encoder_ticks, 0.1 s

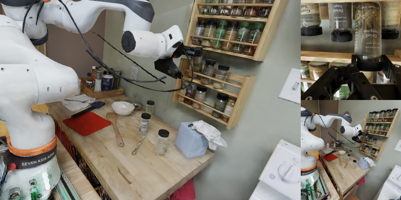R joints -85 -65 66 -143 155 138 -100, 601 -113 466, 98 -18 -1, 18 98 2, 44. Camera -99 -521 510, 70 62 -36, 70 -69 17
1076,1308,2799,426,3808,3619,914,44

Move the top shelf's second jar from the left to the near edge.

1135,1342,2706,428,3548,3637,1047,4
